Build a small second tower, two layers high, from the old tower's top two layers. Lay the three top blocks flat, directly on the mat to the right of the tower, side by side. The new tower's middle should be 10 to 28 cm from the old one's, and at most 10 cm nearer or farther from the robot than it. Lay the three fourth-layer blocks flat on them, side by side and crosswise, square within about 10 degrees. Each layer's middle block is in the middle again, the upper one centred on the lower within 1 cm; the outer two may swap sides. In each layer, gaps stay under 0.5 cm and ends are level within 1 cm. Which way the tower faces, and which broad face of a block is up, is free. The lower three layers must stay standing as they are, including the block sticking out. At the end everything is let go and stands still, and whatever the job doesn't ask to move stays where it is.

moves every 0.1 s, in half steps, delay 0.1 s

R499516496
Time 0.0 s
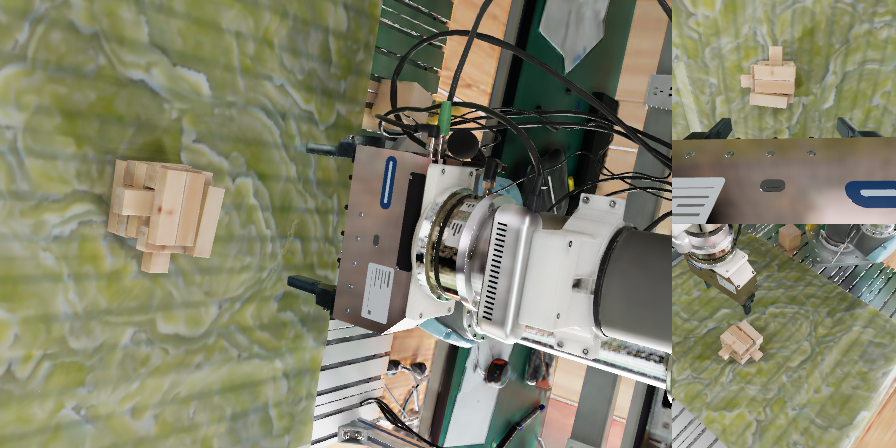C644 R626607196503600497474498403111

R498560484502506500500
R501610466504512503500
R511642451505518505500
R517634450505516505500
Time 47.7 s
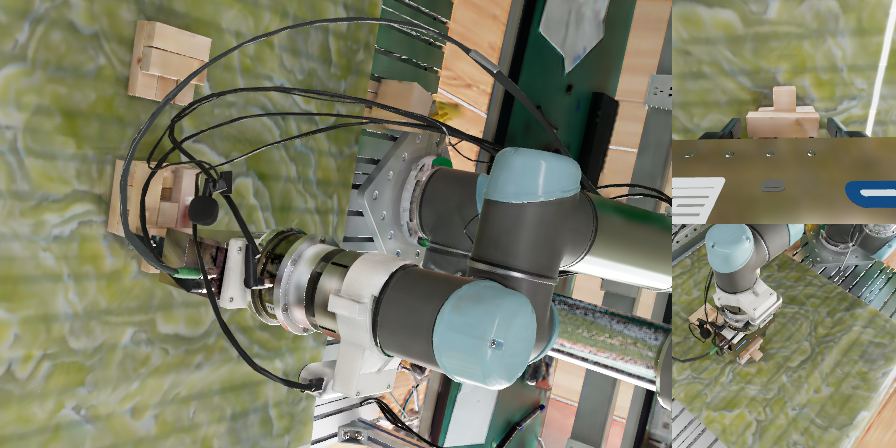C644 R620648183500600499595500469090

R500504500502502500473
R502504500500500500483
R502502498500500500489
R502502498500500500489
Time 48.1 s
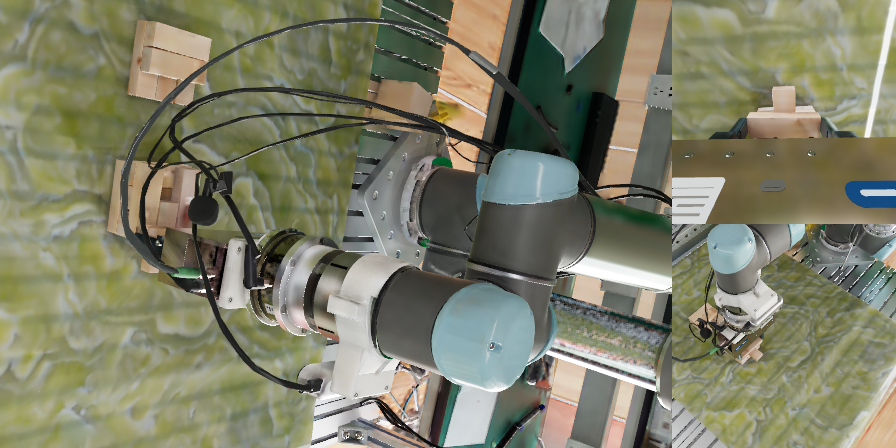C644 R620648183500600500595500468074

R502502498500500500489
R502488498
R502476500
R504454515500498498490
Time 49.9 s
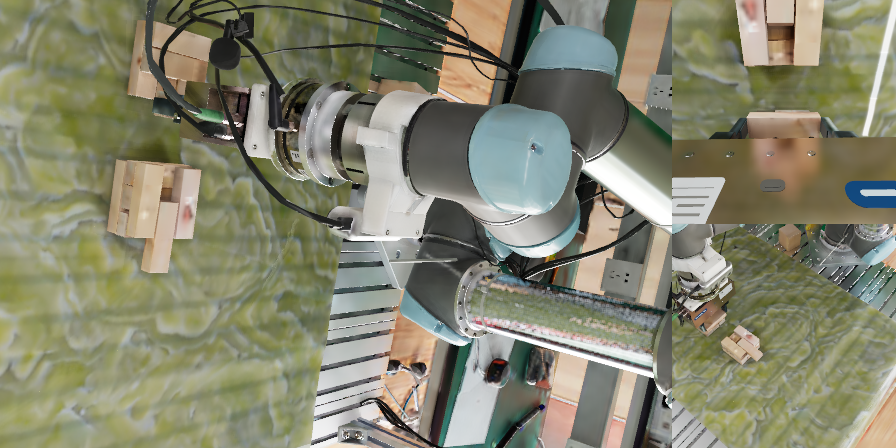C644 R629648217500600500596500472074

R500504498
R500504498
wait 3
R500514498
R500526498
R500524498
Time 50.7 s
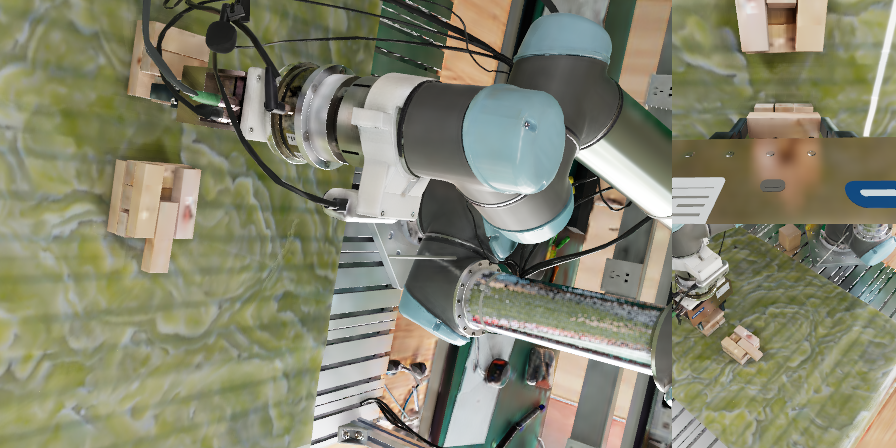C644 R629650219500600500596500472074

R500522500
R500520500
R501520504
R501514506
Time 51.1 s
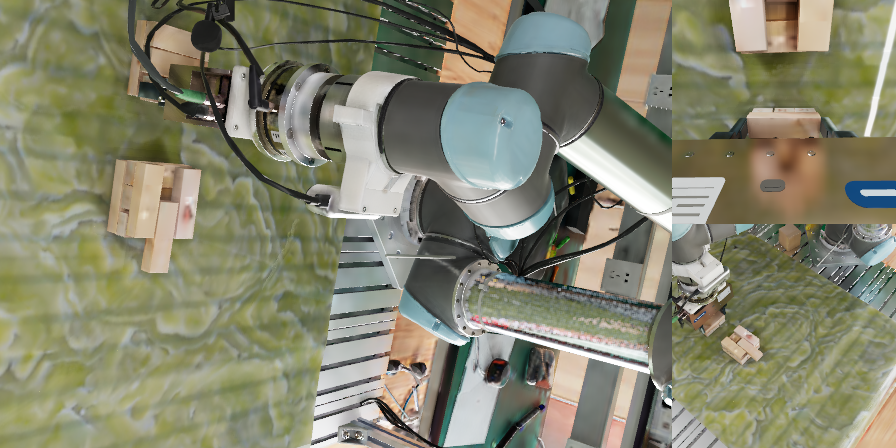C644 R629654219500600500596500472074

R501508506
R502504502
R502502500500500500517
R502502500500500500517
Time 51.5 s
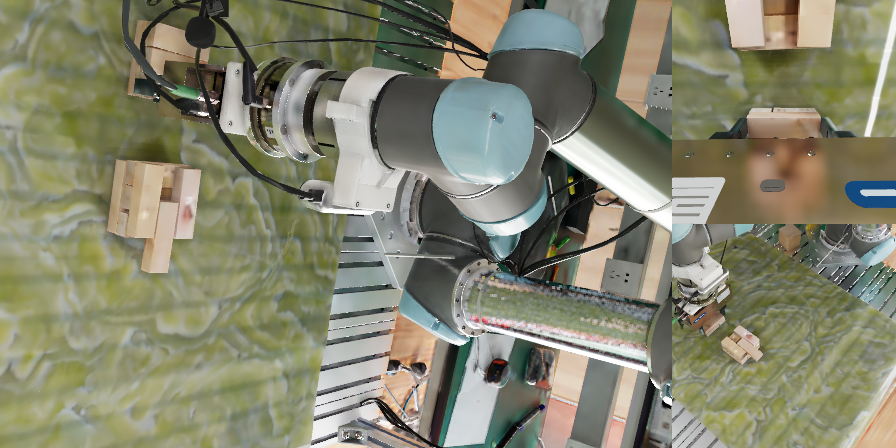C644 R630655219500600500596500472075

R502498500500500500513
R500496502
R500482500500500500521
R500468502500500502521
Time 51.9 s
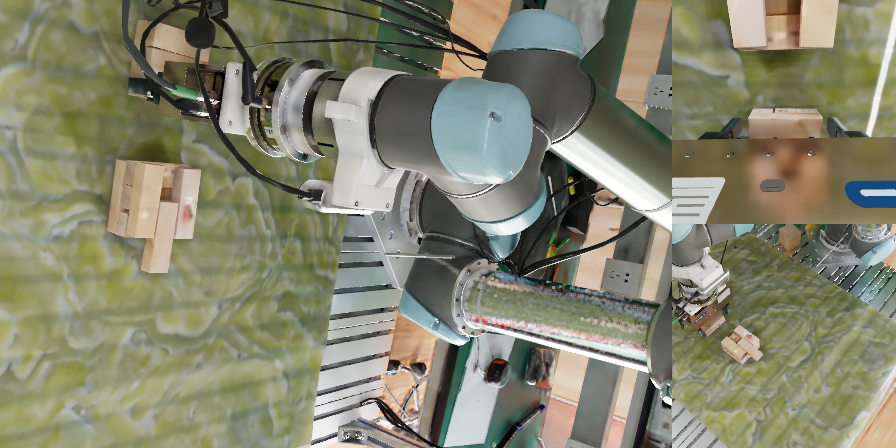C644 R630655219501600500596499472094

R500440500500500502512
R500420502
R508402499
R519402497
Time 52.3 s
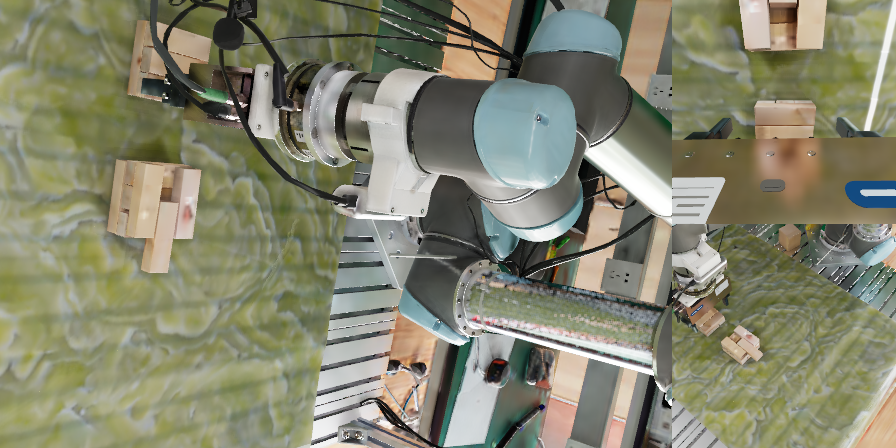C644 R630645219500600500596500472110

R531424492
R536448491
R525476493
R512490498
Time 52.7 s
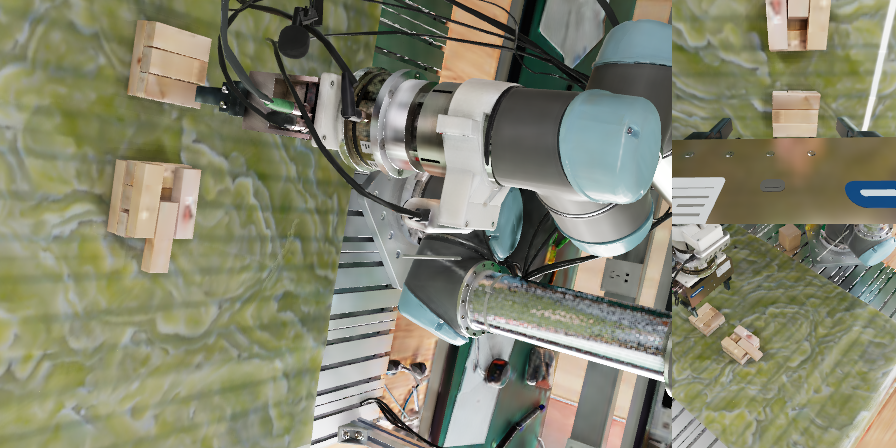C644 R635633218500600500596500472110

hold
hold
hold
hold
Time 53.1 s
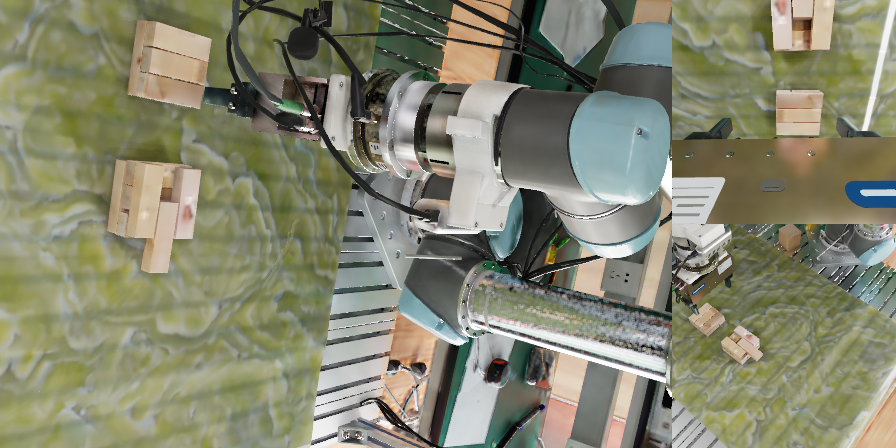C644 R636632218500600500596500472110

hold
hold
hold
hold
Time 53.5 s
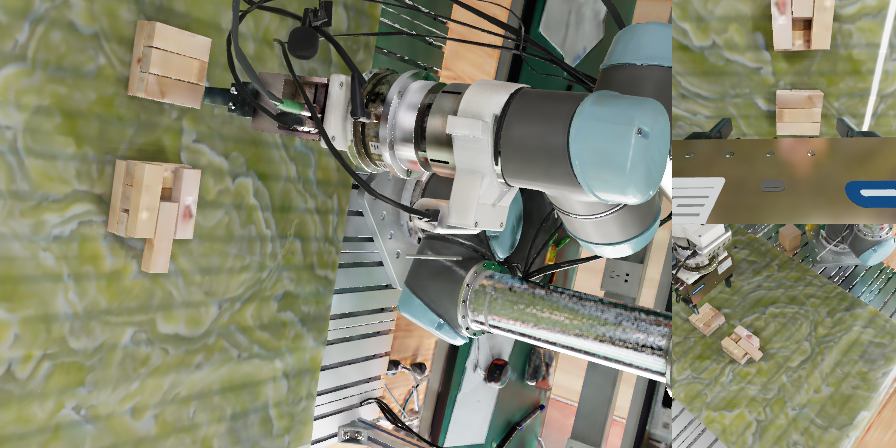C644 R636632218500600500596500472110

hold
hold
hold
hold
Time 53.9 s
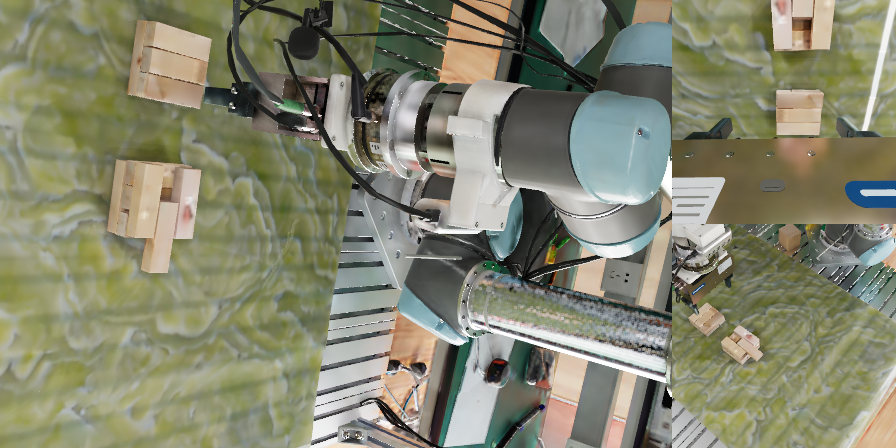C644 R636632218500600500596500472110

done
